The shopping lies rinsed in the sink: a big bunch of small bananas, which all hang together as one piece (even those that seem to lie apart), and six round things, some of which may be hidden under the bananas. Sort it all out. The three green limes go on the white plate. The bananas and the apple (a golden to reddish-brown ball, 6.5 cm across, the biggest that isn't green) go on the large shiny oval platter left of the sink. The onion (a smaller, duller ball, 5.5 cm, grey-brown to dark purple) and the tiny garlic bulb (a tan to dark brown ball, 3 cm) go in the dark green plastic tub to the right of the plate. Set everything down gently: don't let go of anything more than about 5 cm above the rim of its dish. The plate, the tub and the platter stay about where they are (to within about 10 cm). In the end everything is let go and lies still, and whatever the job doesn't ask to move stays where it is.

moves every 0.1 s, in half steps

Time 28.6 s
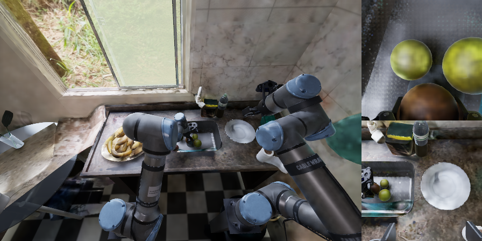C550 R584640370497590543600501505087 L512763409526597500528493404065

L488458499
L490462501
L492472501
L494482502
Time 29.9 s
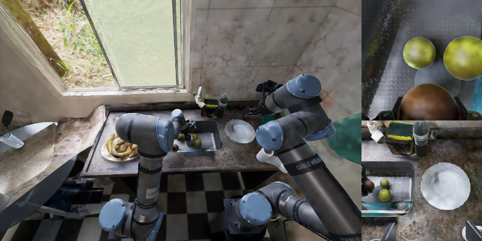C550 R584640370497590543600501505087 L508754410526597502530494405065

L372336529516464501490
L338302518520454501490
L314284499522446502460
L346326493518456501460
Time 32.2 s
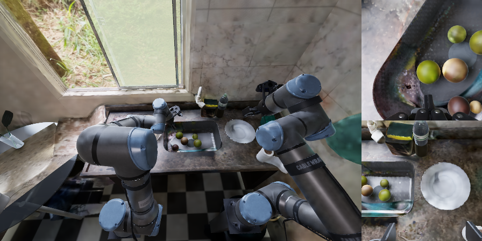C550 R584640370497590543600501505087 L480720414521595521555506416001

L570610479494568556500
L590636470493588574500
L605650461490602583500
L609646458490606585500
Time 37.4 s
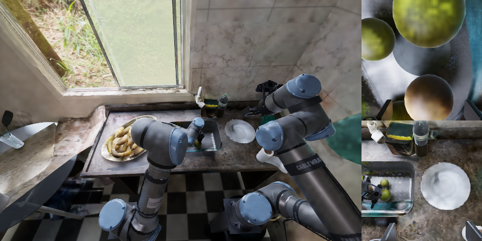C550 R584640370497590543600501505087 L501757406474595517476510404088

L494532502
L494532502
L494530502
L496530502
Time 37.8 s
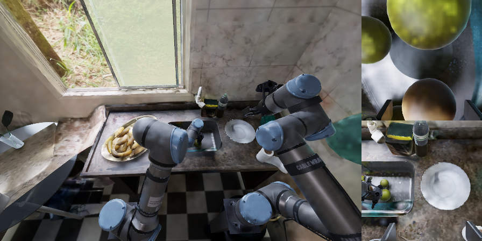C550 R584640370497590543600501505087 L501761407474595517476510404088

L496522502
L498518500500500500460
L498514500500500500460
L498512500500500500460
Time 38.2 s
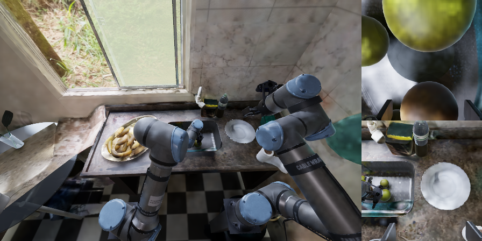C550 R584640370497590543600501505087 L500763407474595517476510404080

L498508500
L498506500498500500460
L498506498498500500460
L502494496498500500460
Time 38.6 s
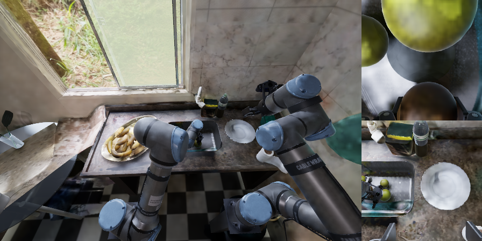C550 R584640370497590543600501505087 L500763407474595517476510404064

L504482494498500500460
L509472493
L513462493
L512464495
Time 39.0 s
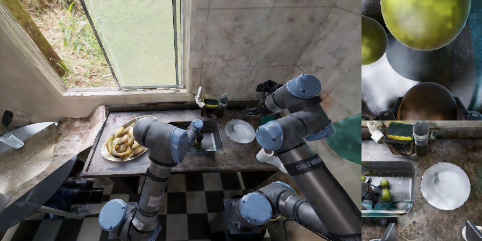C550 R584640370497590543600501505087 L500762406474595515476509403064

L510472497
L508482499
L506488500
L504492500
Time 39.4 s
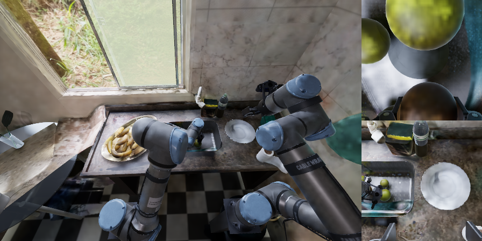C550 R584640370497590543600501505087 L501759406474595515476509403064

L504494502
L502496502
hold
hold
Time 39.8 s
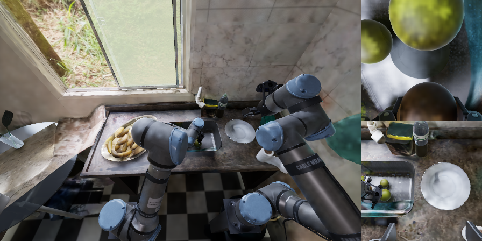C550 R584640370497590543600501505087 L502758406474595516476510403064

hold
L490490503502496500490
L461460509504484494490
L421416516509466489490
L368368519513444483490
L323326513518424475490
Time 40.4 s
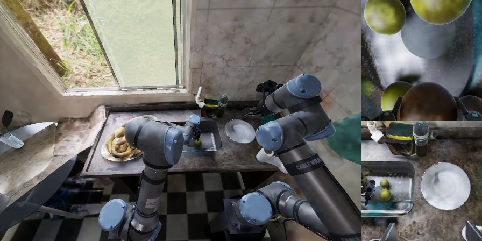C550 R584640370497590543600501505087 L494749408476596516488514402064

L349354507514436479490
L326338491518426475490
L312332472520418473490
L346368471516434479490
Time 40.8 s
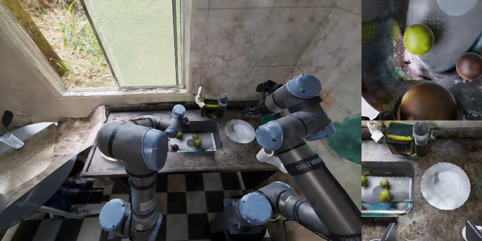C550 R584640370497590543600501505087 L473729408481597517520521404064

L333362454518426477490
L336368438518424477490
L337372426520422475490
L353388425518428477490
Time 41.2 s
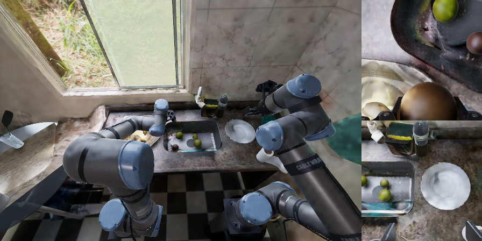C550 R584640370497590543600501505087 L453712402485597519551524417064

L388416436515442481490
L427448455509460489490
L458472471505476492490
L477488482502488496490
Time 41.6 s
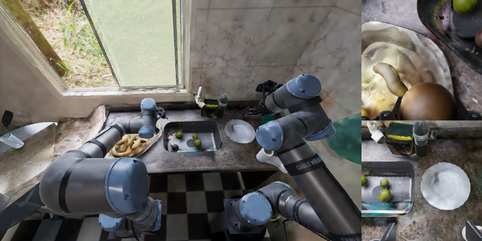C550 R584640370497590543600501505087 L443704396487597521567525430064

L489496491500494498490
L494500494
L496502496
L498502498
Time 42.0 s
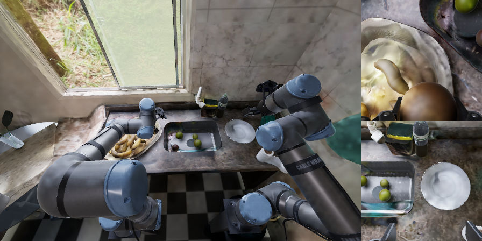C550 R584640370497590543600501505087 L442704395487597521568524431064

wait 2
L483508519496492498490
L435526562491468489490
L372552613481438479490
L307580648472410470490
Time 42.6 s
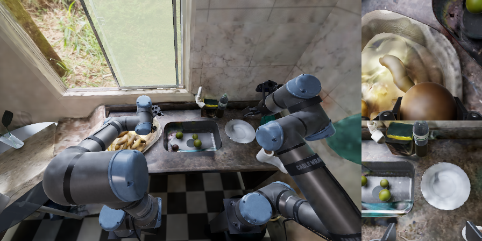C550 R584640370497590543600501505087 L435706401489598516577519439064

L330572626476424474490
L311582619476418472490
L337574591480432476490
L379556563485450483490
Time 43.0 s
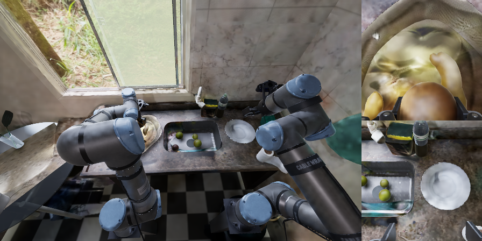C550 R584640370497590543600501505087 L413716416497600503594504467064

L421536540491468489490
L456520521494484494490
L479510513498492498490
L491506507
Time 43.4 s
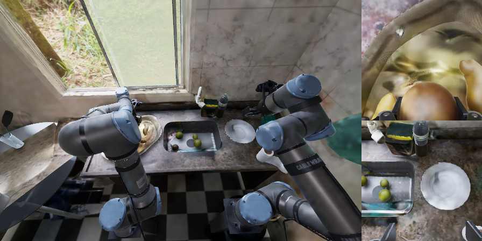C550 R584640370497590543600501505087 L406719419500600500597500476064

L496504504
hold
hold
hold
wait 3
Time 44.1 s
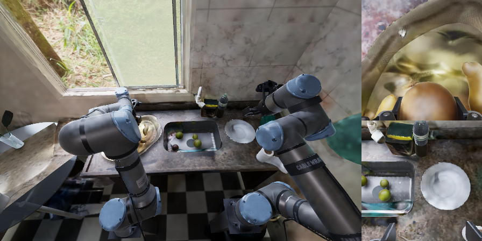C550 R584640370497590543600501505087 L405719420500600500597500477064

L502508498
L502518498
L502528498
L502534500
L502538500
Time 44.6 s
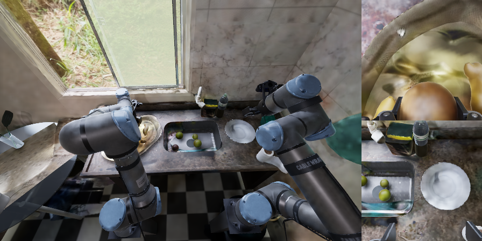C550 R584640370497590543600501505087 L406722419500600500597500477064

L500540500
L500540500
L500542498
L500540498
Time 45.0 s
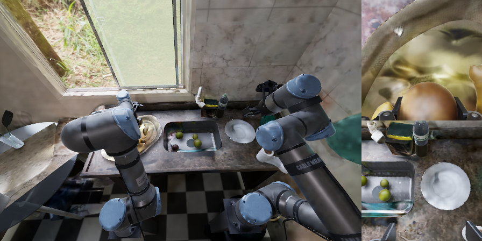C550 R584640370497590543600501505087 L406727420500600500597500477064

L500538498
L500530498500500500514
L500524500500500500514
L500516500500500500514
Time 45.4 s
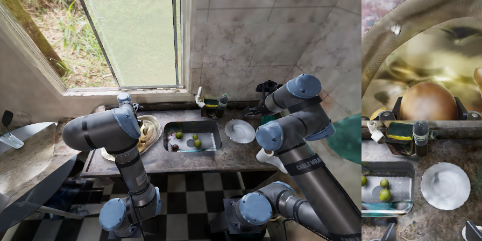C550 R584640370497590543600501505087 L406730419500600500597500477065

L500510500498500500514
L500494500498500500512
L500480498
L500466500
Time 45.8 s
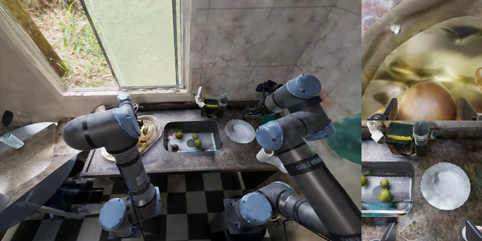C550 R584640370497590543600501505087 L406731419500600500597500477078

L502458500
L502450500
L502450500
L500448500
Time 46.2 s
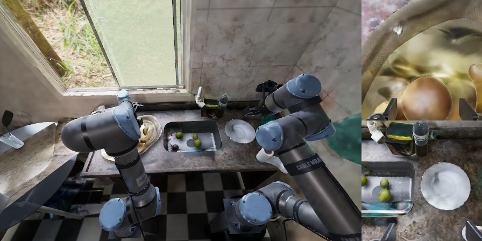C550 R584640370497590543600501505087 L406726419500600499597500477078

L500448500
L500448502502500500510
L500446502502500500510
L500446502502500500510
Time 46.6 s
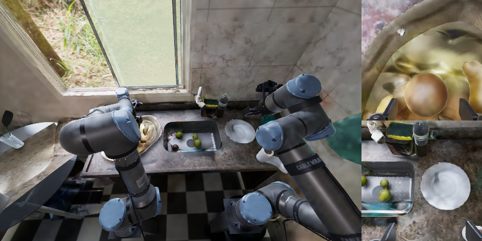C550 R584640370497590543600501505087 L406720419500600500597500477083

L500446500500500500510
L500448500
L500448500
L500460500
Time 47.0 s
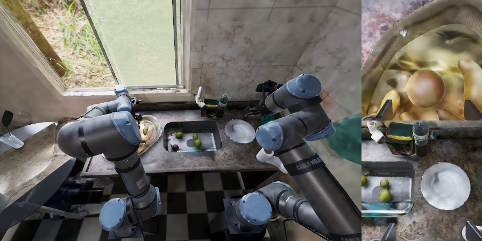C550 R584640370497590543600501505087 L406714419500600499597500477088

L500470500
L500482500
L500488500
L500492502
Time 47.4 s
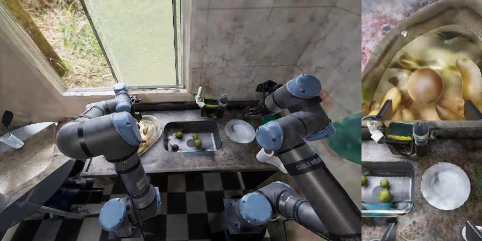C550 R584640370497590543600501505087 L406712419500600499597500477088

L500494502
L500496502
hold
hold
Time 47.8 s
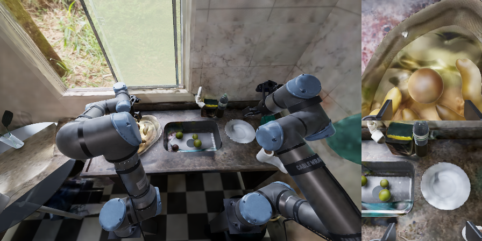C550 R584640370497590543600501505087 L406711419500600500597500477088

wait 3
R487512513
R450548549496504504500
R397602591490508505500
R334668626483512507500
R354650608486510505500
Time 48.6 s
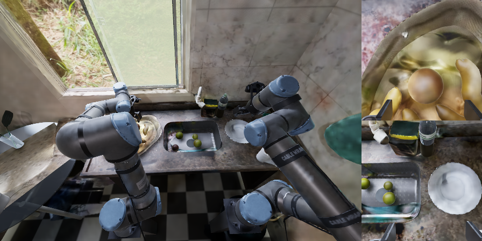C550 R577647377497591541600502503087 L406711420500600500597500477088

R312698609484514505500
R356652574488510503500
R323700565486514503500
R365656542488510503500
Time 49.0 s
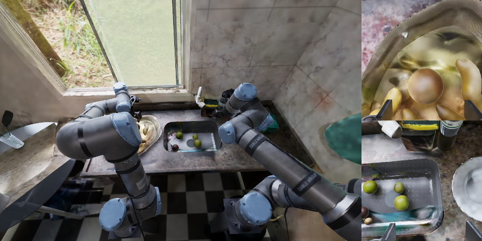C550 R554671390497594535600505497087 L406711420500600500597500477088

R337698530486514501500
R329720512486514501500
R361680504490512499500
R372678489490512499500
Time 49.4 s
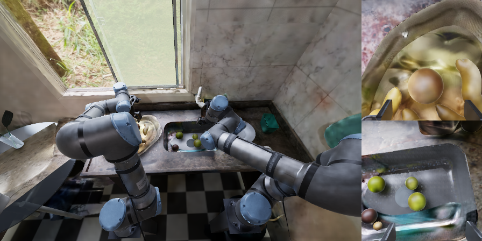C550 R535694393498595530599505491087 L406711420500600500597500477088

R403640483492510497500
R435600485494506500500
R459562489
R478534494
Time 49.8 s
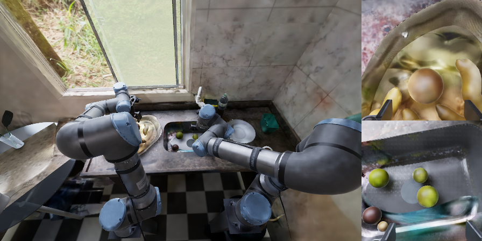C550 R526707391499596527599504488087 L406711420500600500597500477088

R490516497
R494508498
R498504498
hold
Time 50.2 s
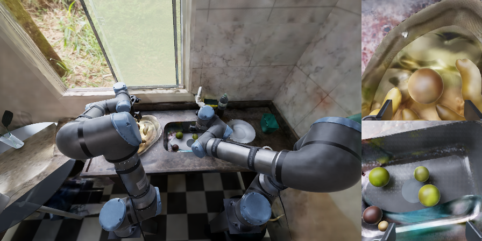C550 R525709391499596527599504488087 L406711419500600500597500477088

hold
R491506507
R468520528498502500500
R432544557496506500500
R393574589494508502500
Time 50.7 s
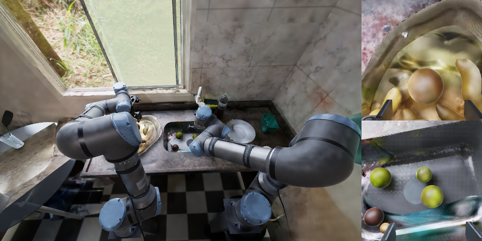C550 R521712394500597526599504487087 L406711419500600500597500477088

R361612614490510503500
R342650629488512503500
R374628601490510503500
R379650600490510501500
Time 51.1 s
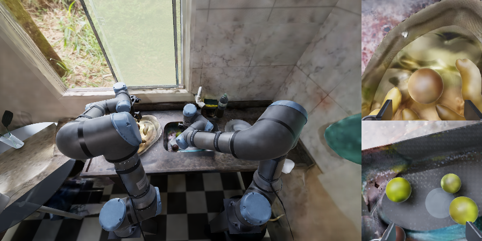C550 R505726407500598521598504482087 L406711419500600500597500477088

R389660590492510501500
R398662583492510501500
R419640566494508502500
R445598544496506502500
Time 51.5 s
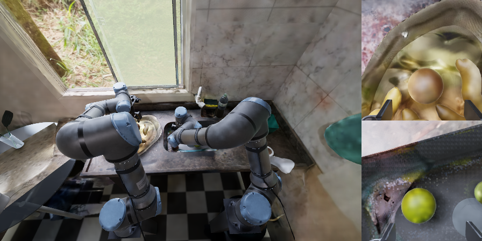C550 R493745417500598518598504478087 L406711419500600500597500477088

R468560526
R483530515
R491514507
R496504506
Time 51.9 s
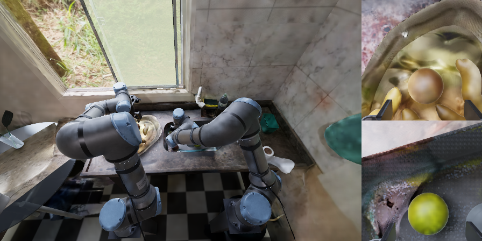C550 R490750419500598517597504477087 L406711419500600500597500477088

R498500504
hold
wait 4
R502512502
R502522502
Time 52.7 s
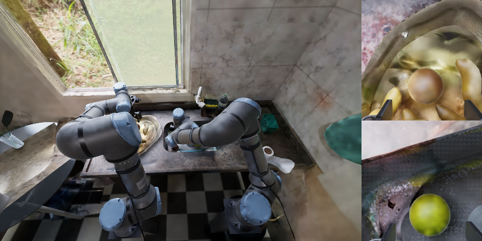C550 R489750419500598517597505477087 L406711419500600500597500477088

R500534504
R500542506
R499544508
R499546508
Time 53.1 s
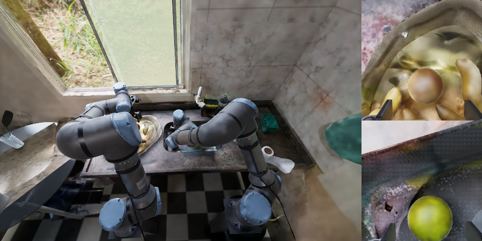C550 R490755420500598517597504477087 L406711419500600500597500477088

R500536506
R500534506
R500532506
R500530506
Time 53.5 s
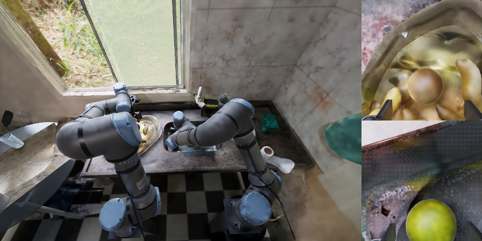C550 R490759421500598517597504477087 L406711419500600500597500477088

R500530504
R500528504
R500528504
R500522504
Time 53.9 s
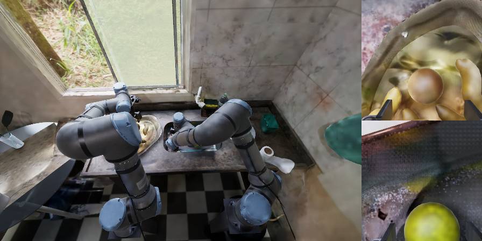C550 R490762421500598517597504477087 L406711419500600500597500477088

R500516502500500500460
R500512502500500500460
R500508502500500500460
R500506502
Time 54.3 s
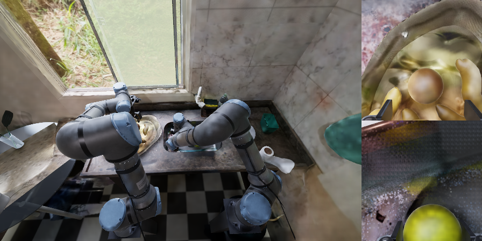C550 R490764421500598517597504477072 L406711419500600500597500477088

R500504500500500500460
R500504500500500500460
R500492496500500500460
R500480494500500500460
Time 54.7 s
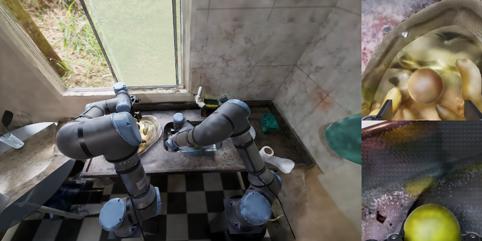C550 R489764422500598518597504477058 L406711419500600500597500477088

R501468492500500500460
R501458492
R501466492
R500474494
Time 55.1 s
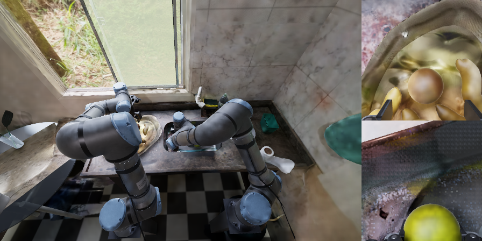C550 R490760421500598517597505477058 L406711419500600500597500477088

R500484496
R500492496
R498494498
R498496498
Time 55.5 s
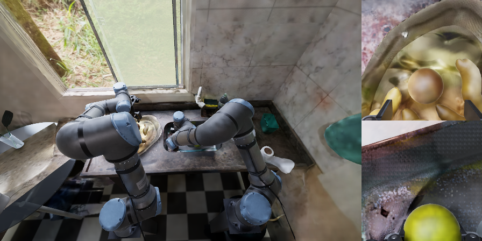C550 R490759421500598517597505477058 L406711419500600500597500477088

hold
R510488499
R542460499502498500490
R588420498508498503490
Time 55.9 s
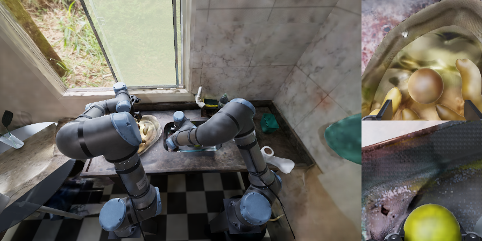C550 R491757420499598518597505477058 L406711419500600500597500477088

R647376493512498503490
R700340480518500503490
R670368480516500503490
R699358462518500503490
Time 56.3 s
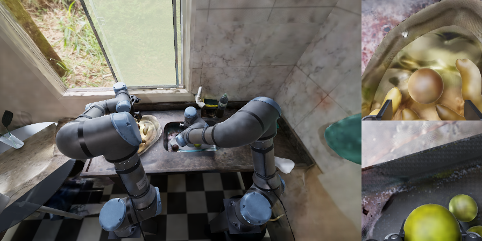C550 R510741419498597523597507478058 L406711419500600500597500477088

R721358442520500501490
R680388449516500501490
R700388428518500499490
R705398413520500499490
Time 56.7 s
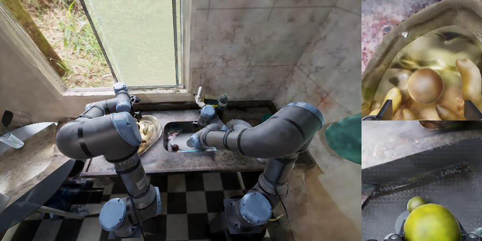C550 R534725412497595530597509479058 L406711419500600500597500477088

R708408399520502497490
R690424399518502497490
R648446416514502497490
R598466443510500499490
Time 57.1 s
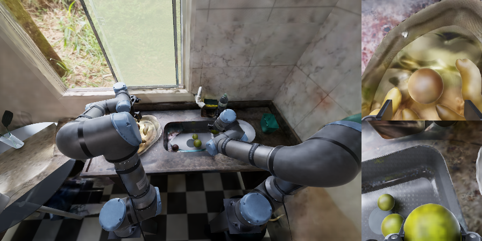C550 R555716402498593537597510479058 L406711419500600500597500477088

R559482466506500498490
R531492482
R517496493
R508498499
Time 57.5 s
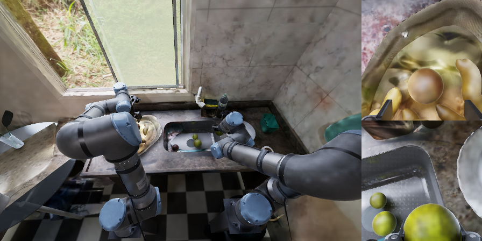C550 R561714397499592539597510479058 L406711419500600500597500477088

R504500500
hold
hold
R515504511498500500490
